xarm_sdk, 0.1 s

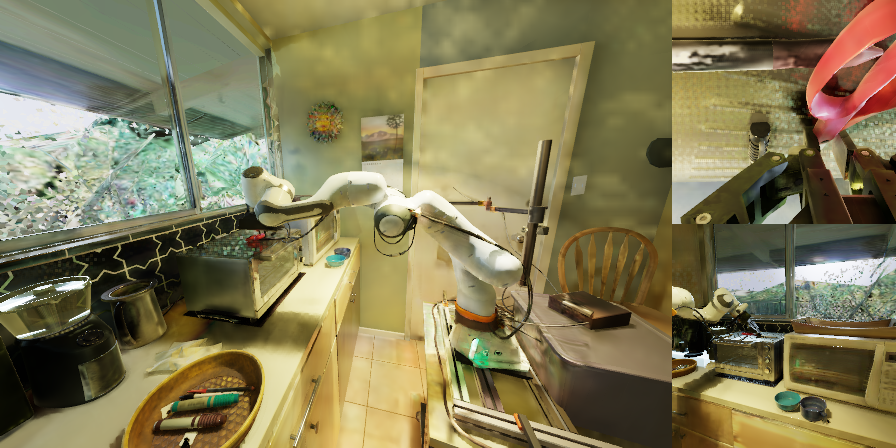R 849 31 500, 42 -50 -76, 85 50 13, 18. Camera 197 759 733, 36 -91 -22, -93 -36 -3
arm.set_servo_cartesian([848.9, 30.7, 499.9, 169.9, 39.7, 114.0])
arm.set_gripper_position(173)

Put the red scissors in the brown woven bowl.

arm.set_servo_cartesian([837.5, 32.7, 530.6, 169.9, 39.7, 114.9])
arm.set_gripper_position(0)
